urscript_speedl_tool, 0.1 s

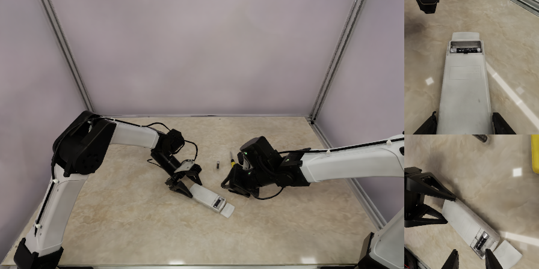R 79 565 411, -58 75 31, 78 62 -4, 26. L -32 622 443, 68 59 -43, -54 1 -84, 53. Camera 644, 0 64 77, 100 1 0

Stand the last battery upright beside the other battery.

speedl(in_tool([-0.039, 0.003, 0.016, -0.14, -0.28, 0.53]), a=5) # right
rq_move(200) # right
speedl(in_tool([0.000, 0.000, 0.000, 0.00, 0.00, 0.00]), a=5) # left
rq_move(222) # left
